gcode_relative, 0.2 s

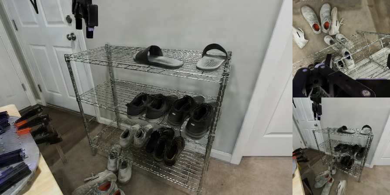R 392 -15 294, -10 26 -96, 10 96 25, 88. Camera 127 -579 342, 63 62 -47, 69 -72 -3

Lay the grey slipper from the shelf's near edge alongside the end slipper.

G91 G1 X24.0 Y-0.8 Z2.7 A-2.5 B-0.4 C0.6 S87.6
